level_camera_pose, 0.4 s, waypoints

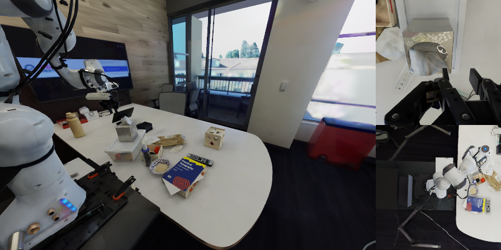R -548 298 848, 1 98 21, -100 0 1, 36. Camera 655, 0 44 90, 100 1 0
R363575462501598521400500501036

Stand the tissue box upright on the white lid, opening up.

R363574463500598520400500501036
